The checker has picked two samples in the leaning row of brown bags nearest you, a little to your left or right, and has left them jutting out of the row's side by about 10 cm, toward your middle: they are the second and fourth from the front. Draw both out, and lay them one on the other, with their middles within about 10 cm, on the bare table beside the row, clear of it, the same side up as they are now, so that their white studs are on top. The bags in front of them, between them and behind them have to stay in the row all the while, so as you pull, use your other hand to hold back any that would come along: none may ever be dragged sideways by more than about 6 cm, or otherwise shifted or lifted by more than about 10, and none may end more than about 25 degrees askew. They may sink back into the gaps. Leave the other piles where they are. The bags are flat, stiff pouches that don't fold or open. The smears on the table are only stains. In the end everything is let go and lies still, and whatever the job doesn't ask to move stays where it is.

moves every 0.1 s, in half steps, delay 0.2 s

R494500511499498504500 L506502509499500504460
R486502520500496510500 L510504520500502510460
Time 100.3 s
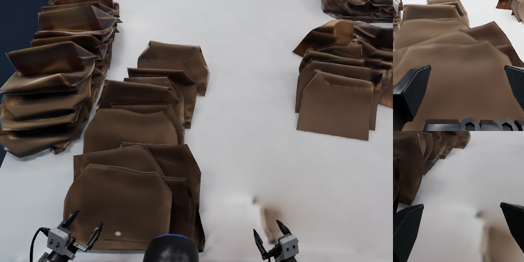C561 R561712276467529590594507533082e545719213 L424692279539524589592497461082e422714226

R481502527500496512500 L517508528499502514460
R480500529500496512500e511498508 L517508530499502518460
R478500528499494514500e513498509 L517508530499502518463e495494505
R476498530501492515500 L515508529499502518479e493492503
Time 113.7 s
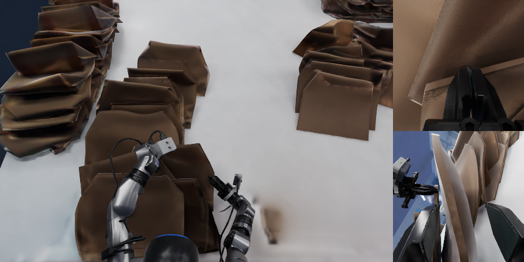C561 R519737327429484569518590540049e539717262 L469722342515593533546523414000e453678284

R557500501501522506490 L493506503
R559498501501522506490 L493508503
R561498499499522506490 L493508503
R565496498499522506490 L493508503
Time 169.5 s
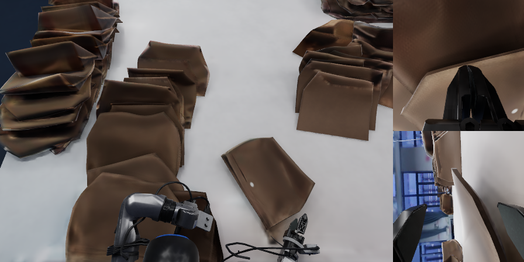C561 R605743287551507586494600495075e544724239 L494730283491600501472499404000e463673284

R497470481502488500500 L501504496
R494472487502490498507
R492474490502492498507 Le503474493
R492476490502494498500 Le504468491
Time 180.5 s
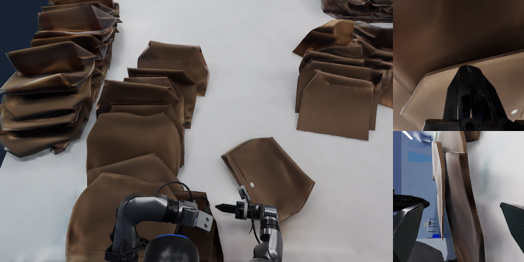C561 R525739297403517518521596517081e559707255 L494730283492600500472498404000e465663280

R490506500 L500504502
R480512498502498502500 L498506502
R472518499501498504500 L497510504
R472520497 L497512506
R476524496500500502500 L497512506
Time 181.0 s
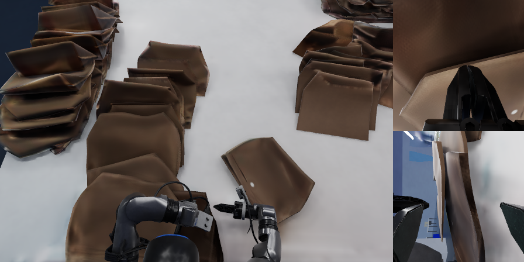C561 R522740297403516518519597518081e558708255 L494730283492600500472498404000e465664281

R476518496 L497512506
R472514497500500502500 L497512507
R468508498 L497514507
R465504500499500504500 L497514507
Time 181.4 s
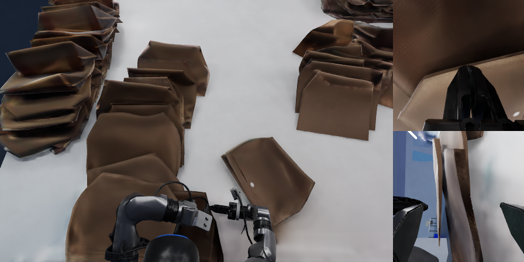C561 R518743297403514518517597518081e555711256 L493732283492600500472497404000e465665281

R476502499 L497510506
R476502497 L497514507
R472502497 L494520509
R476500497 L496516509
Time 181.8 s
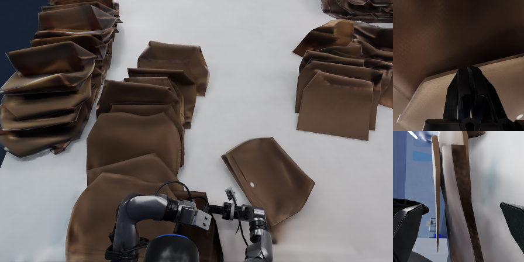C561 R513744297403514518517597519081e554713255 L493734284492600500472498404000e465666282

R488500498500498502460 L499508506
R496500497500500502460 L499502504
R496500497500498502460
R496500497500498502460
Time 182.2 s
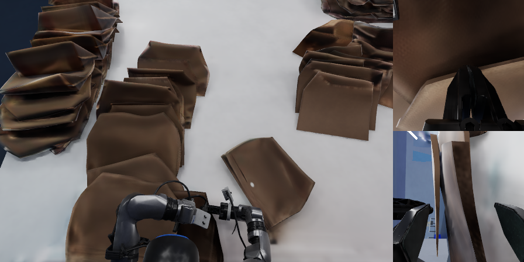C561 R510744297403513518517597518059e553714255 L492736286492600501472498404000e464667282

R498500498500498502463
R498504498498500498477
R498510498499500496483
R500508498499500496483
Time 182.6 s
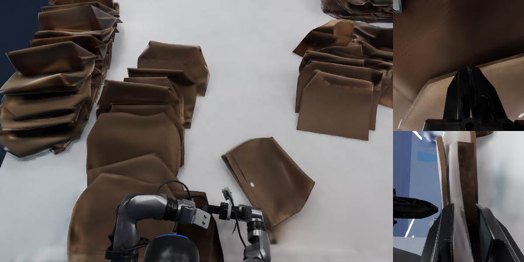C561 R510743297402510517513597519018e553714255 L492736286492600501472498404000e464667282

R502508498499500496483
R507496497499500504490
R511486494500498510490
R518474493501496516490
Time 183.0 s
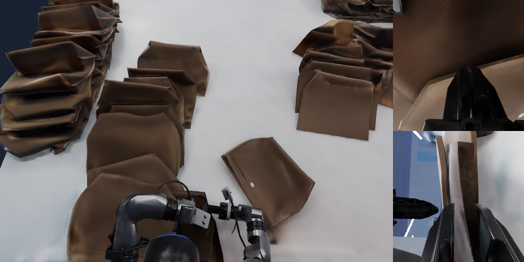C561 R509743297402510517513597520018e553714255 L492736286492600501472498404000e464668282

R517478495502498511490
R526482501503500505485
R532482502502500502486 L500496500
R540482502502500502487 L500494500
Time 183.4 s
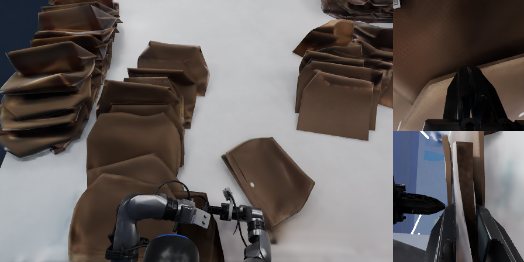C561 R510741296401504515507598519015e553713255 L492736286492600501472498404000e464668282

R540482504 L500494500
R540482504502504502490 L502492500
R540482504502506502490 L502492500
R540480506502508502490 L502492500
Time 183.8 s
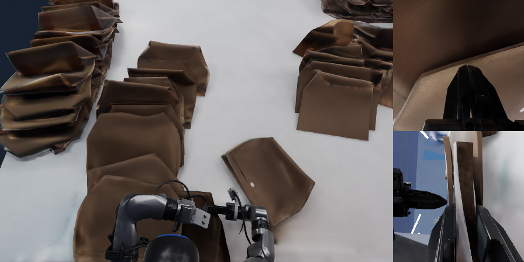C561 R516740296401505515508598519014e555711256 L492736286492600500472498404000e464667282

R540482504502508502490 L502494500
R540482506503508505490 L502494500
R534482504503508505490e516480499 L502494500
R532482504503510505490e517482495 L502494500
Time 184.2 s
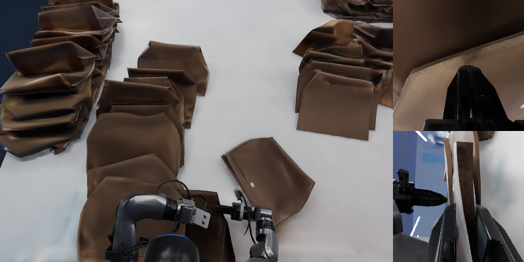C561 R521739296402506518509598518014e557709256 L492735286492600500472498404000e464667282

R529480506503512505490 L502496500
R525482507503512507490 L500496500
R527482509503512505490
R527480509505512505490
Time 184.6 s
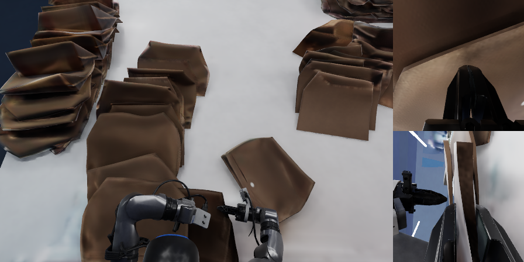C561 R525738296403506522510598517014e559707255 L492734286492600501472498404000e464666282

R527480509505512505490 L500498498
R523482506505510505490
R521482508505510505490
R521482508505510505490
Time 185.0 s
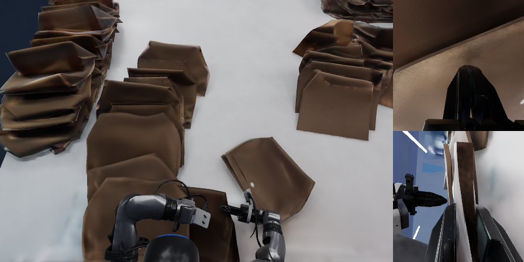C561 R528738296404506526510598516014e560707253 L492734286492600501472499404000e464666282

R521480508505510505490
R521480508505508505490
R521482506505508505490
R519482506503508505490
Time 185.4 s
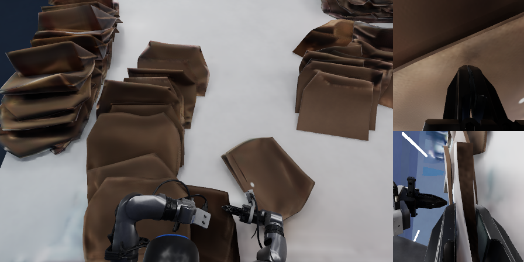C561 R530737297405505530510598515014e561707252 L492734286492600501472498404000e464666282

R519482506505508505490
R519482506505508505490 L500498500
R519482506505508505490
R521482508505508505490
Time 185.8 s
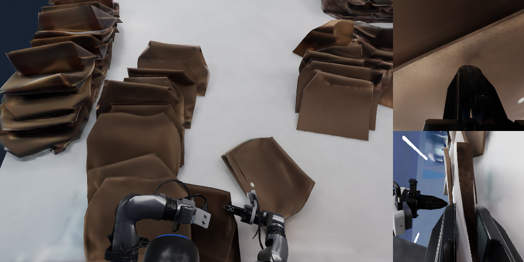C561 R531737297405505532510598515014e561707252 L492734286492600501472498404000e464666282

R521480508505508505490
R519482506505508505490
R519480506505508505490
R517482505505506505490e511486498
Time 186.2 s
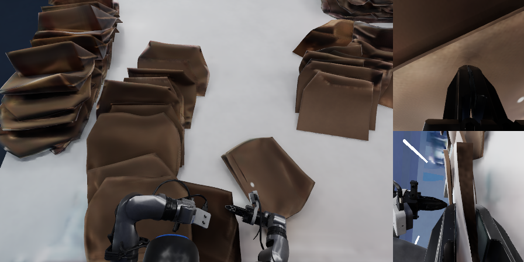C561 R533737297406505534510598514014e562706251 L492734286492600501472499404000e464666282

R513482507505504505490e510486502
R509484504505504505490
R507484503505504505490
R507484505505504505490
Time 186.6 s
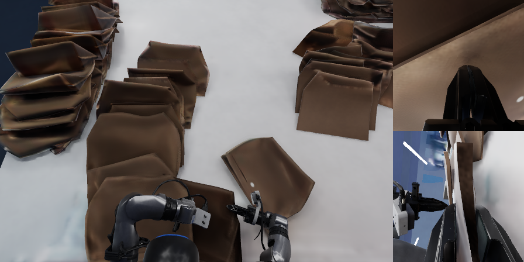C561 R534736297407505536511598514014e563705252 L492734286492600501472499404000e464666282

R507484505505502505490
R507486503503502505490
R504488503
R500490502
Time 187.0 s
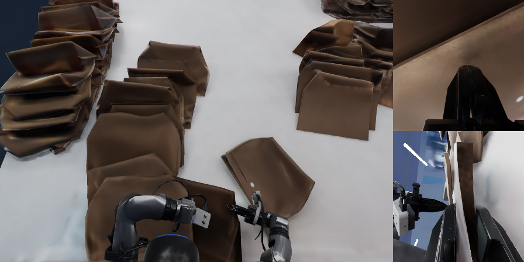C561 R535736297407504537511598515014e563705251 L492734286492600501472499404000e464666282

R498492502
R500494500
R500494500
R500496500
R498496500
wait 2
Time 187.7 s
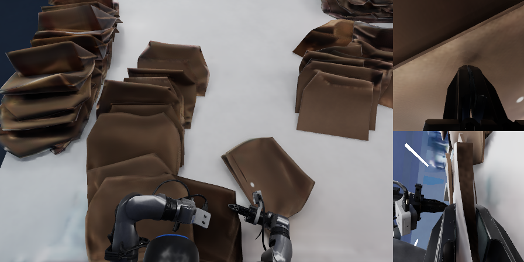C561 R535735297407504537510598516015e563705251 L492734286492600501472499404000e464666282

hold
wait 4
L511474498
L520450494
L530456490
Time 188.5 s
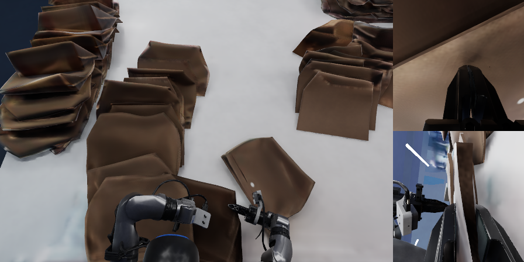C561 R535735297407503537509598516014e563705251 L492733286492600501472499404000e464665281

R500506500 L533478488
R500506500 L533494488
R500506500 L534494492
R500504500 L534492492
